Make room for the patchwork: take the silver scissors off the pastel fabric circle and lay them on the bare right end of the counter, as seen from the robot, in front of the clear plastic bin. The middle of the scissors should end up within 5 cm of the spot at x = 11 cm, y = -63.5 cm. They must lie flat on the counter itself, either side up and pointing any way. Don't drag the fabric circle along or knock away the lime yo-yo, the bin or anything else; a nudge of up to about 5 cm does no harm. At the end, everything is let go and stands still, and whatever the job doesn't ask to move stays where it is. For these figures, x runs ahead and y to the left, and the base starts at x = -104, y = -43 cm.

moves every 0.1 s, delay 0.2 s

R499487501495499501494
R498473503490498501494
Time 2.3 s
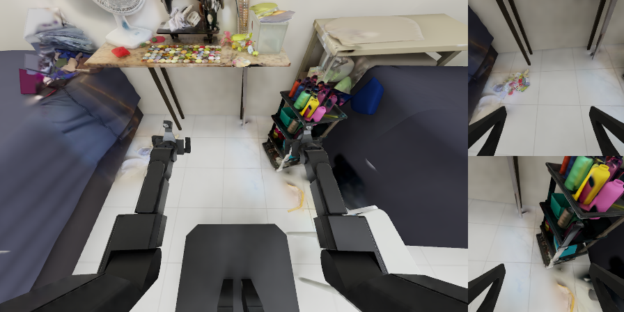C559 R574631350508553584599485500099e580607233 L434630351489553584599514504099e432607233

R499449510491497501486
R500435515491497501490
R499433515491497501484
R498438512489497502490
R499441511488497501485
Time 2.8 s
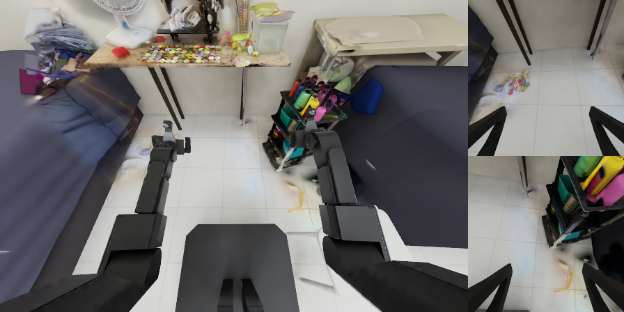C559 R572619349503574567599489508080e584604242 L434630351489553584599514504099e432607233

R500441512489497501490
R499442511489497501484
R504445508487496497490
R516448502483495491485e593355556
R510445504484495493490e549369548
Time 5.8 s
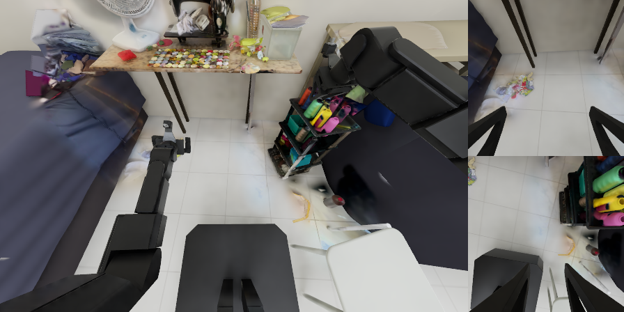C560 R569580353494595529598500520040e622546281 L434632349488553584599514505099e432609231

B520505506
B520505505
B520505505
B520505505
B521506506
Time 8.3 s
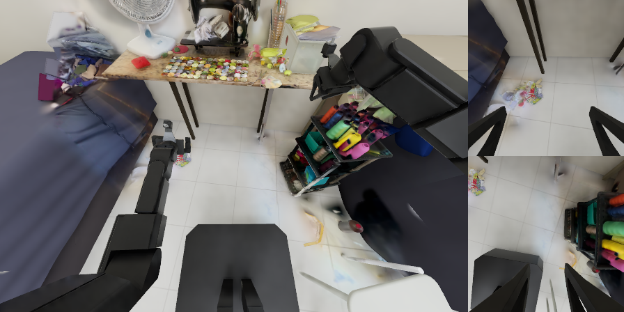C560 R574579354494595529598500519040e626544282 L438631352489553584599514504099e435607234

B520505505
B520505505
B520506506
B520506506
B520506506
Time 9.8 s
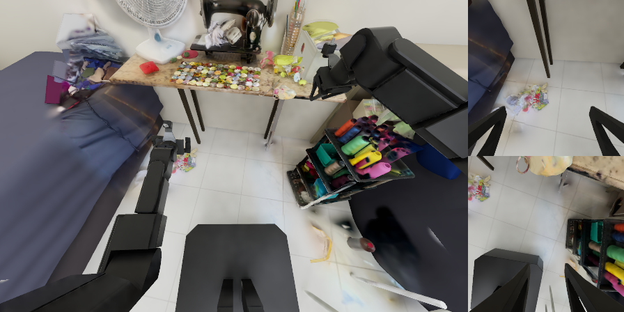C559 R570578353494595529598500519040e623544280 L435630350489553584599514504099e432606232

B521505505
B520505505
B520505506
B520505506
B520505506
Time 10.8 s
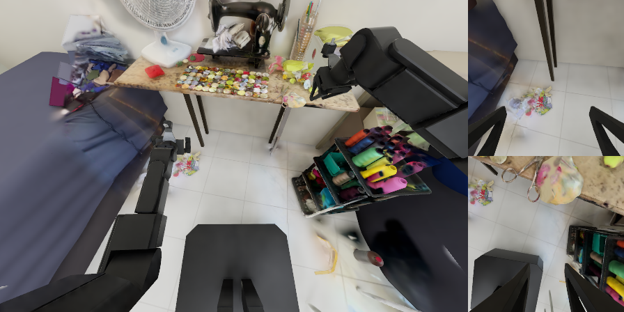C560 R572580354494595529598500519040e625546282 L437633351489553584599514504099e434609233

B520505506
B520505505
B520505505
B521505505
B521505506
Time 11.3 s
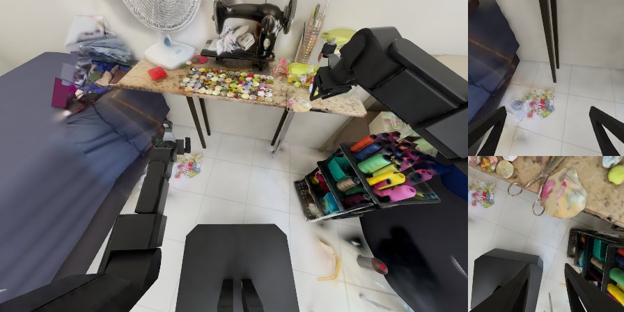C560 R567582352494595529598500519040e619547279 L431634348488553584599514505099e428610230

B521505506
B521505506
B520505506
B520506505
B515504504
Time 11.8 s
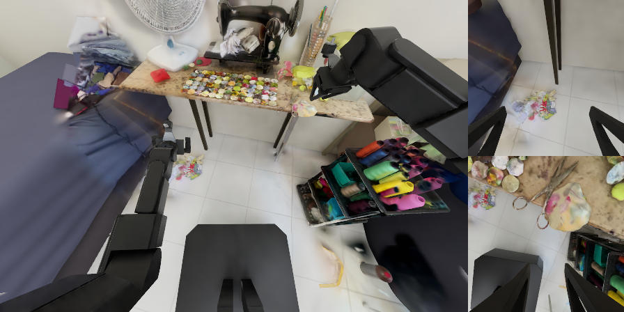C560 R569577353494595529598500520040e622543281 L434629349488553584599514505099e432606232

B511503502
B506502501
hold
hold
hold
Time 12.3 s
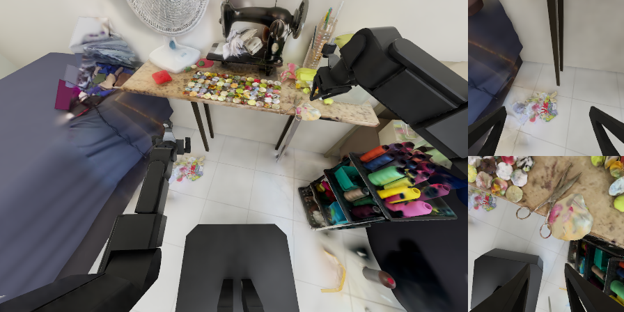C560 R569578354494595529598500519040e620544282 L433630351489553584599514504099e430606233

R499506512498506499500
R498512523495511499500
R492517530492514499500
R492512534493516498500e468483535
R496511532493517498500
R498514528492517498500
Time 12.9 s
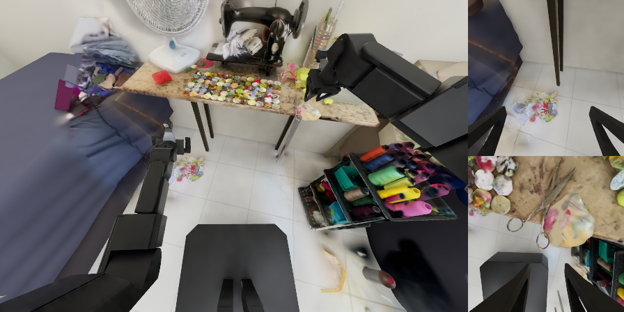C560 R568585361500598522600499502040e613544289 L433630351489553584599514504099e430606233

R498516524492517498500
R498514522492517498500e464483526
R497512519492517499500e464482524
R502508517494516497500
R500505510496511499500
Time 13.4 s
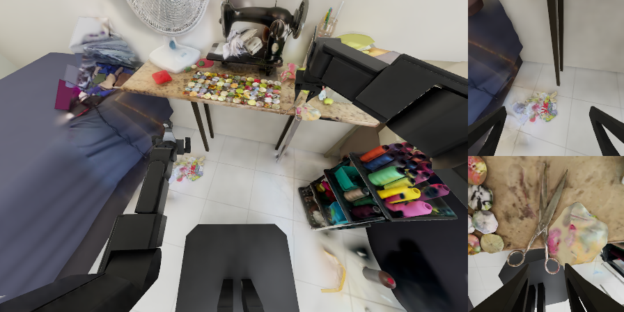C560 R567594372507600506596495473040e597539302 L433630351489553584599514504099e430606233

R500505507497507499500
R500504506498505500500e486486508
R497503505499504500500e487484508
R502497507501502497500
R498499506500502500500
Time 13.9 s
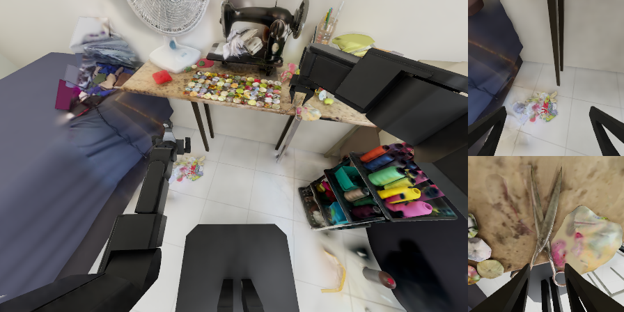C560 R567601375509600497590491458040e587536308 L433630351489553584599514504099e430606233

R496502505499503500500
R494503504499503501500e485491507
R494501503e488489506
R502493505
R499490506
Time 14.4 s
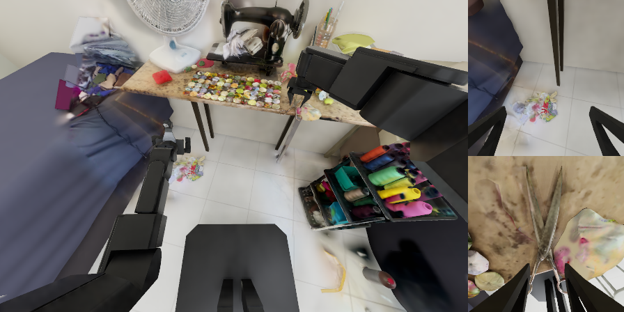C560 R566604376509599494588490454040e582535310 L433630351489553584599514504099e430606233

R497492504
R497493504
R496493504
R497494503
R497497502
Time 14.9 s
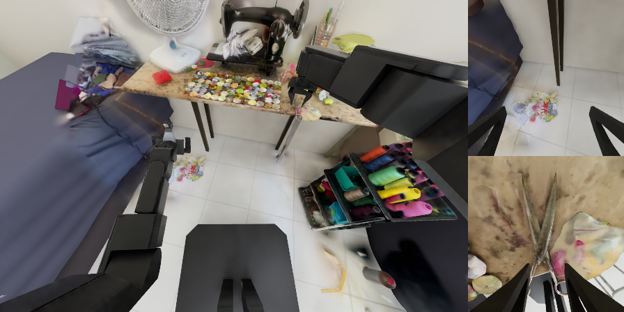C560 R567603376510599495588489453040e581533310 L433630351489553584599514504099e430606233

R498499500
hold
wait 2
R499502501
R499505501499500500500
R499507500
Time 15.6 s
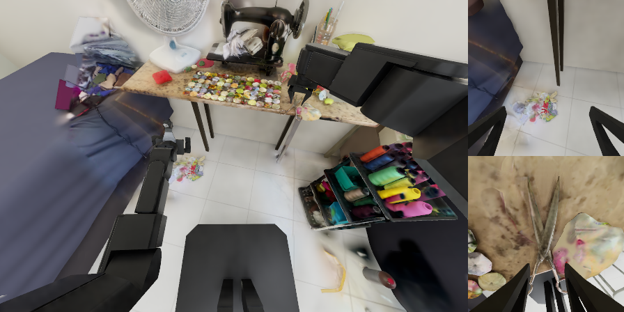C560 R567602377510599495588489454040e581532310 L433630351489553584599514504099e430606233

R500509499
R503511498e495499502
R503510498e495497502
R506506499500500496500
R502502501
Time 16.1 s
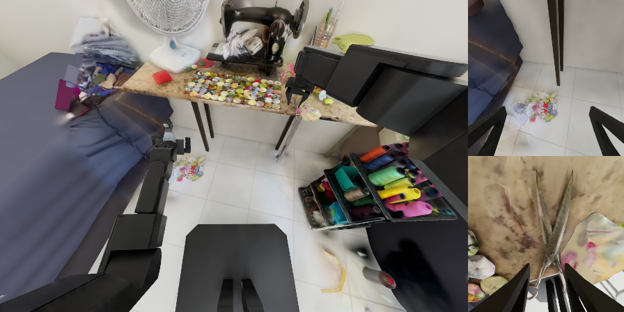C560 R565606377508599494588490454040e578533311 L433630351489553584599514504099e430606233

R500503501
R501504500
R502506499
R502508498
R501508498e495499501
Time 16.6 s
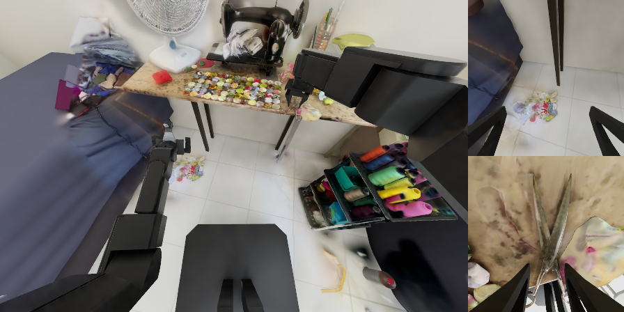C560 R566607378511599495588488454040e577532311 L433630351489553584599514504099e430606233

R500508498e494498502
R500500500500500500500
R500500500500500500500
hold
R501502499
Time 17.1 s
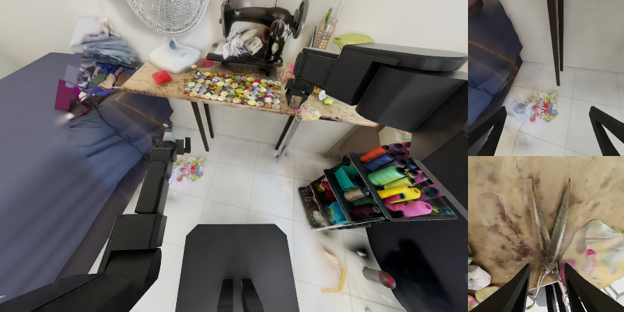C560 R566607378510599496588490453040e576531312 L433630351489553584599514504099e430606233

R501503498499500500460
R501502499500500500460
R501503499500500499476
R501501499500500500491
R500500499500500500491
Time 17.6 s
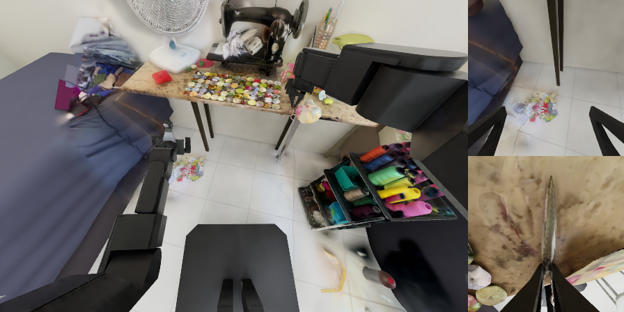C560 R566607379510599496588490454011e576531312 L433630351489553584599514504099e430606233

R501500499500500500491
hold
hold
hold
hold
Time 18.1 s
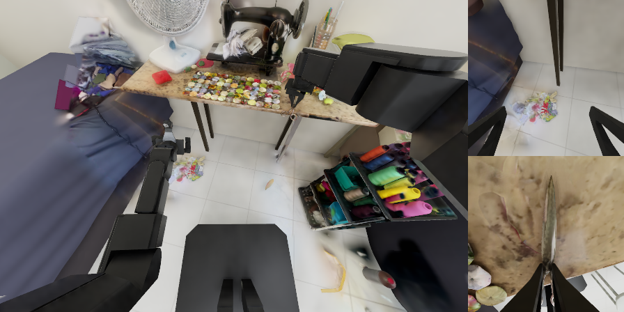C560 R566607379510599496588490454011e576531312 L433630351489553584599514504099e430606233

R499493500
R500487500
R502475501
R505464503
R506470507
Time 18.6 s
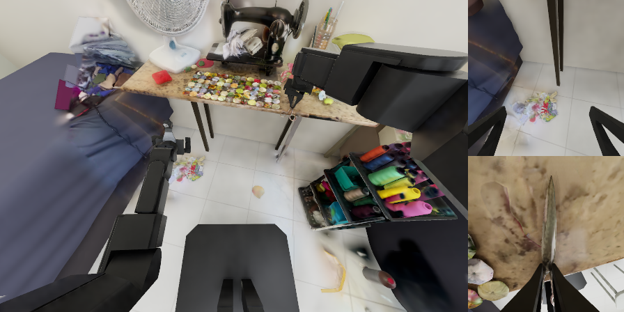C560 R564606377509599494588490454011e576530312 L433630351489553584599514504099e430606233

R504484506
R503497501
R503498500
R503498500
R503498501
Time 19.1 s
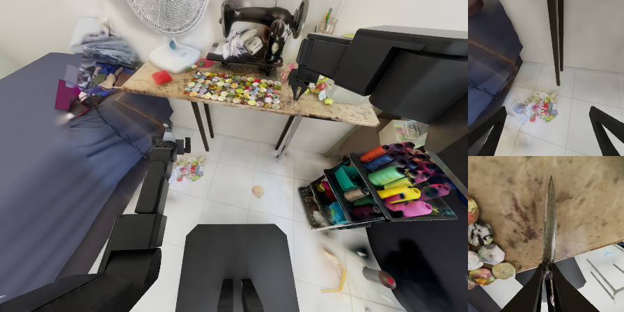C560 R565598379509600496588491454011e579525312 L433630351489553584599514504099e430606233

R504499500
R504499500
R503499500
hold
hold
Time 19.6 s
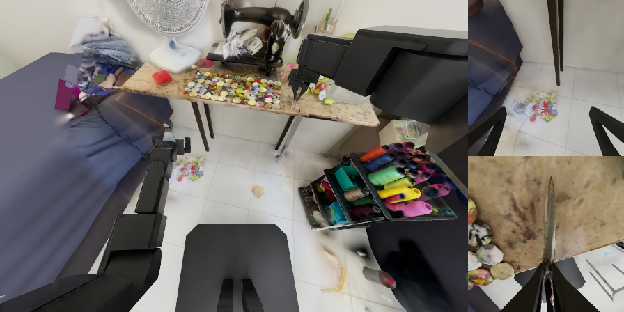C560 R565598378509599496588490454011e579525312 L433630351489553584599514504099e430606233

hold
R505499499500494500491
R510498498500488500491
R518497495500485500491
R521495495500483499491
R520494496500481499491e523486492
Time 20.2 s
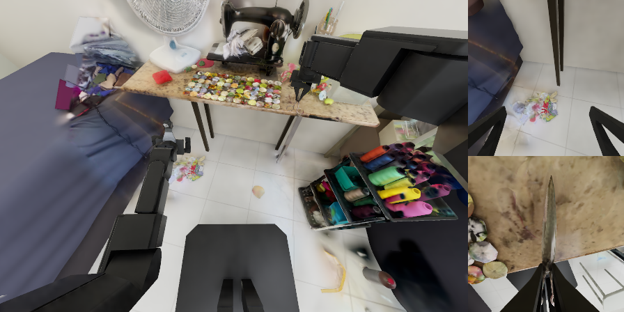C560 R568598378510599497593490465011e583525310 L433630351489553584599514504099e430606233

R517492498501481500491e520484492
R517491498501481501491
R518493497500482501491
R520495497500482500491
R519494498501482500491
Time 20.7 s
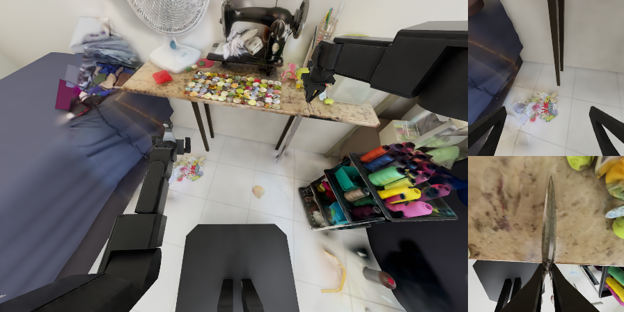C560 R578598375510599499599490500011e594521306 L433630351489553584599514504099e430606233

R520492499502483500491
R520493499501483500491
R520493499501482500491
R521494500502483500491
R526493500502485499491
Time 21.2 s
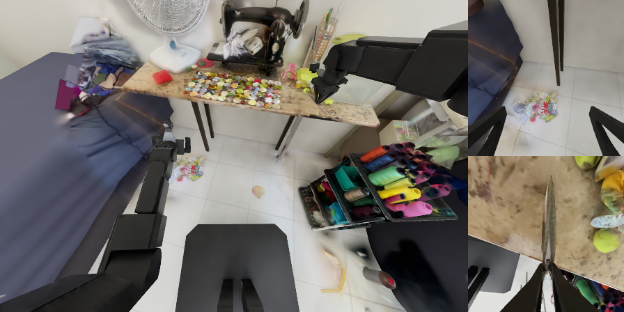C560 R586598373509600503593490536011e602519301 L433630351489553584599514504099e430606233

R529493501501485499491e506490496
R527494501501484500491e503492498
R527493503502485499491
R527494502502485499491
R528494501501485499491
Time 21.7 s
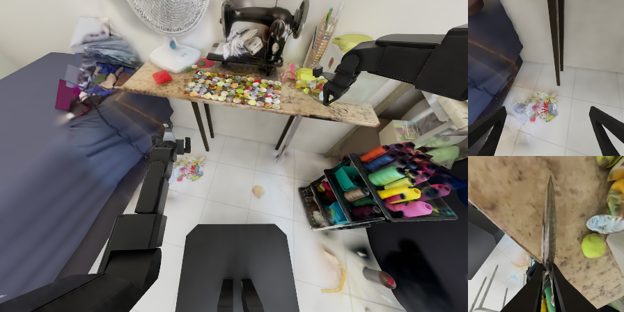C560 R595598370507600506573491568011e606517299 L433630351489553584599514504099e430606233

R527494502501485500491
R527494504502485499491
R526494504502486499491
R518494505502484500491
R515495507502484500491
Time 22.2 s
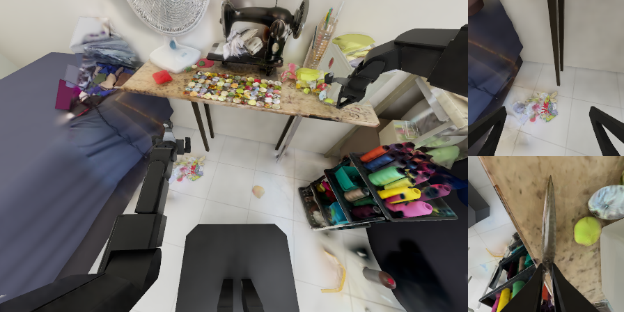C560 R608599368505600508546491588011e605516300 L433630351489553584599514504099e430606233

R515496506502484500491
R515500506502490499491
R514502505501496499491
R512504504500498499491
R509505504500499499491e491511505
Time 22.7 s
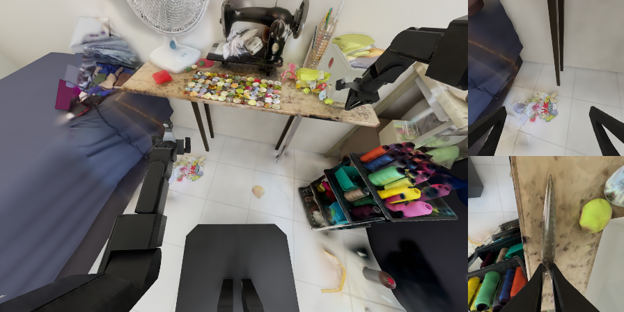C560 R617600367501600510521490597011e600516303 L433630351489553584599514504099e430606233

R505510501e496512502
R490512504503503506491
R495508503
R494508503
R497509502
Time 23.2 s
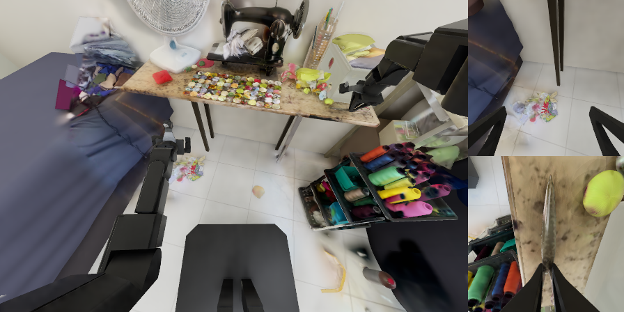C560 R622603368504599510518490598011e596520305 L433630351489553584599514504099e430606233

R498509502
R498506502
R498502501
R498501502
R495500502
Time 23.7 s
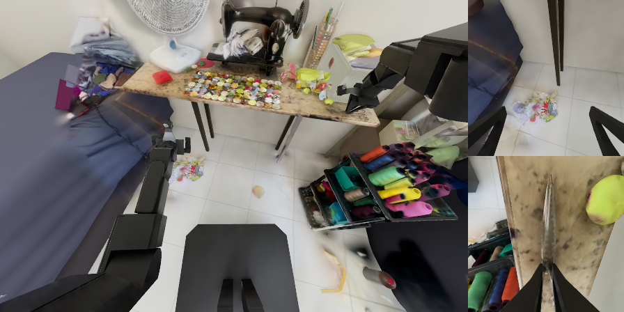C560 R621606368502599510519490598011e594522306 L433630351489553584599514504099e430606233

R497500502
R495500502
R496501502
R496501501
R498501501
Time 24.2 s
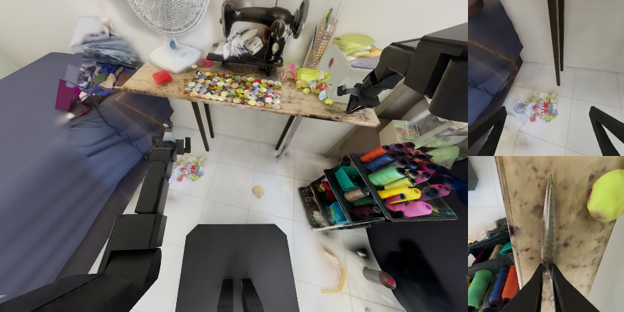C560 R621606368503599510519490598011e594522306 L433630351489553584599514504099e430606233

hold
hold
hold
hold
R500499500500500500515
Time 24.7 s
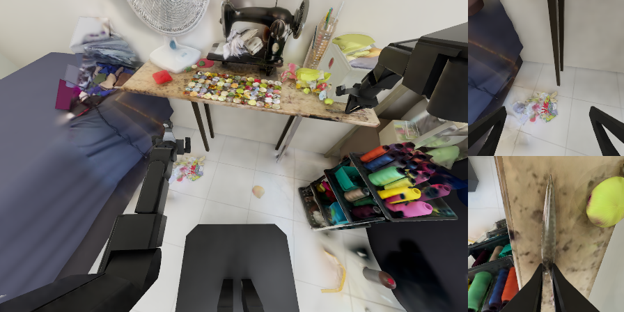C560 R621606368502599510519490598011e594522306 L433630351489553584599514504099e430606233

R500499500500500500515
R500499500500500500512
hold
hold
hold
hold
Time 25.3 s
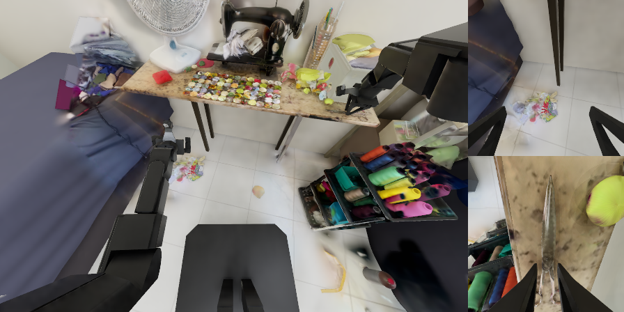C560 R621606368502599510519490598023e595521306 L433630351489553584599514504099e430606233

R499486499500500500510
R499472498500500500510
R497453494502499503522
R499442488502499502517
R494447475502498503526
R488457467502497502518
R491477476501495502510
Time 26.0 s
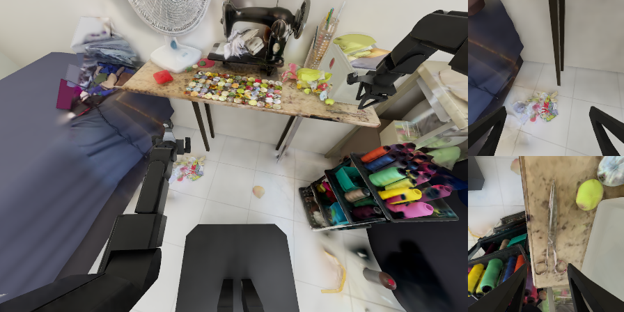C560 R621590364504600509522490597051e608511297 L433630351489553584599514504099e430606233

R494490492501496501500
R495497502
R495497502
R495497502
R496496502
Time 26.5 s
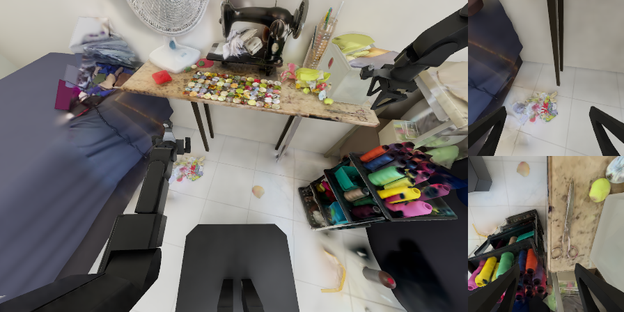C560 R620583355502600509520491598064e620507286 L433630351489553584599514504099e430606233

R497496502
R498497502
R499498501
hold
hold
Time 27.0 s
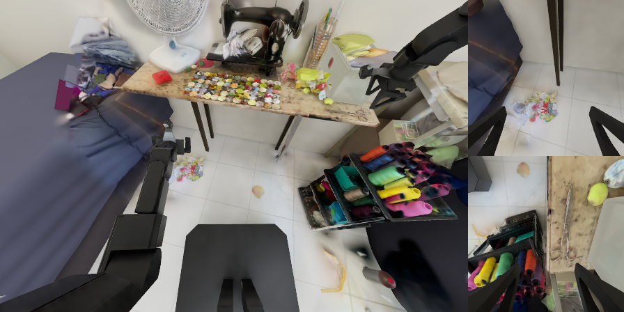C560 R619582356502600510519490598064e621506285 L433630351489553584599514504099e430606233

R494497491500504500500
R487495481500508501500
R487497468499509501500
R488501462498511501500
R486502467498507501500
R478501470498506502500
R476500469499510502500
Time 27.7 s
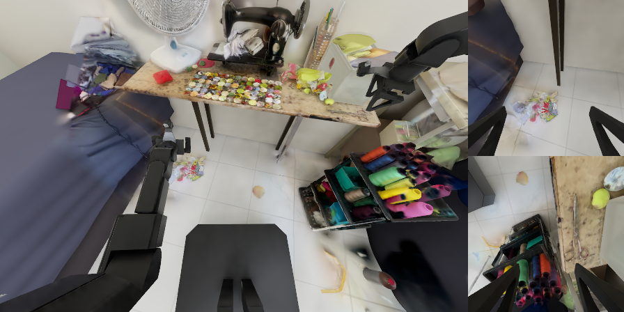C560 R610579348502599511536489593064e628504276 L433630351489553584599514504099e430606233

R479500470499508501500
R477502470498507502500
R474503472499510502500
R477504474499507502500
R475506474498507502500
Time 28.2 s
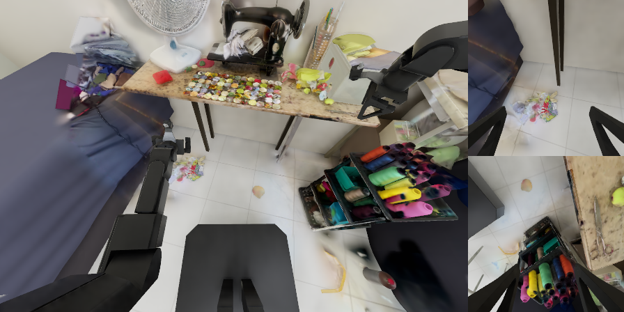C560 R599578337502599511553489584064e632503268 L433630351489553584599514504099e430606233

R474508476498511502500
R473509475498507502500
R473514476497508502500
R471520477497510502500
R473520479496507502500
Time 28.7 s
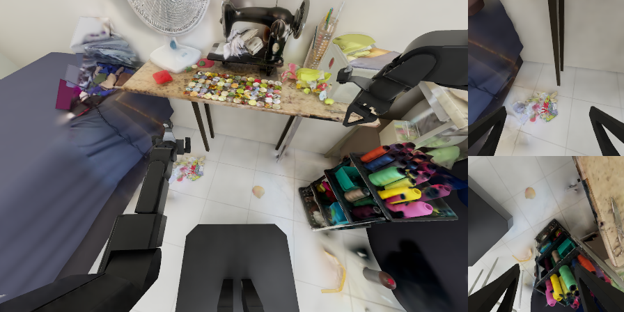C560 R586578329502599513568489572064e633504267 L433630351489553584599514504099e430606233

R469522481496506502500
R471525485498510502500
R472526483496507502500
R475528485496506502500
R477531490498510502500
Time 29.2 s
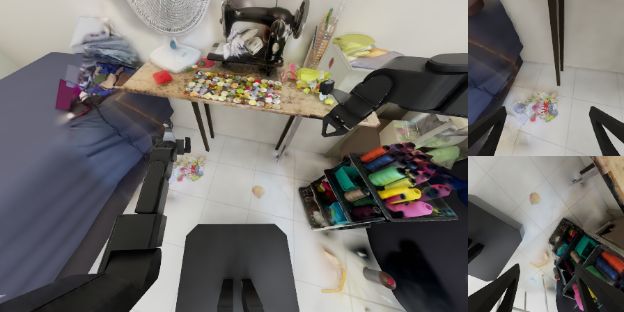C560 R573586324502599513582491557064e630508274 L433630351489553584599514504099e430606233

R480531489496508501500
R480531490496507501500
R482533495498511502500
R485533493497509502500e489531513
R488534494497509501500e489534510
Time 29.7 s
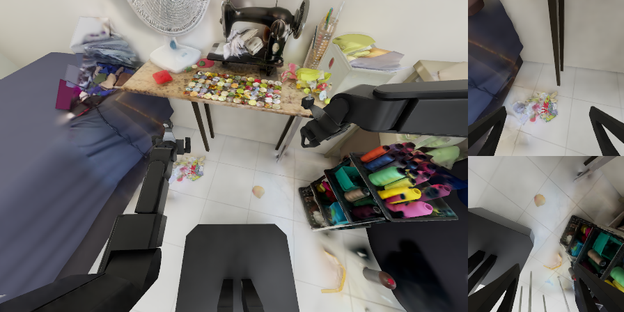C560 R563598322501599512590494542064e623517284 L433630351489553584599514504099e430606233

R492536501499513501500
R492534502499511501500
R493536499498511501500
R496538501498513501500
R496538499497512501500
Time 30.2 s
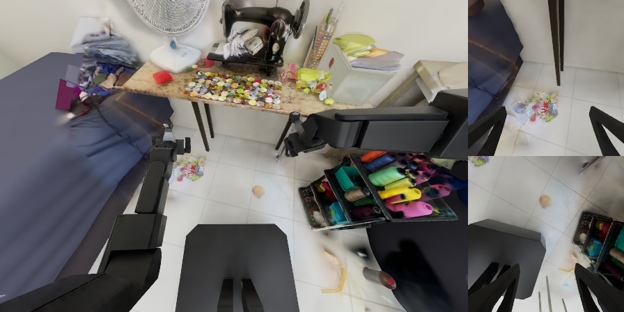C560 R556613321500599512596497527064e616532290 L433630351489553584599514504099e430606233

R497538499497512500500
R498539501498513500500
R499537500498512500500
R501539498497508500500e491533492
R502540501498506500500e491531492
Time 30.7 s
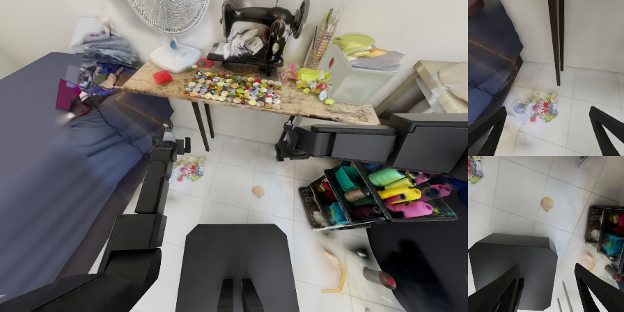C560 R552629322500599512600499508064e610546291 L433630351489553584599514504099e430606233

R504538500498506499500
R503538499498504499500
R503540502499502499500
R506539499497502498500
R507540498497503497500
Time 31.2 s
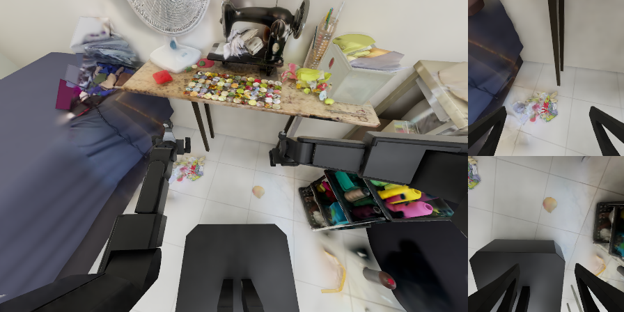C560 R549644324498599512600502502064e605558289 L433630351489553584599514504099e430606233

R508539500499503497500
R507538498498502498500
R508525496498502498500
R511520499499502497500e495513493
R508521499e494514493
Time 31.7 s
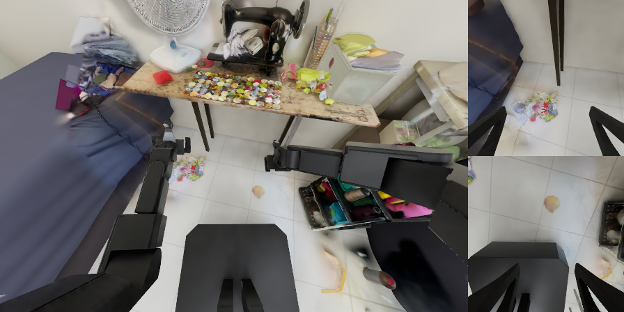C560 R548659325498599510600502502064e599566288 L433630351489553584599514504099e430606233

R506524494498502499500
R506521494498502498500
R508516497499502498500
R507515497
R507515495
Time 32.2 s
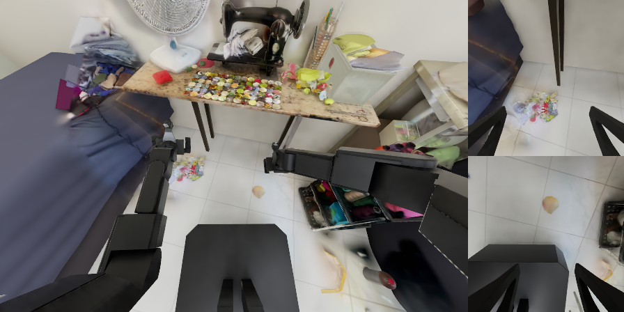C560 R548665327499599511600501502064e596570287 L433630351489553584599514504099e430606233

R507516494
R506515495
R506513494
R507510494
R506508494
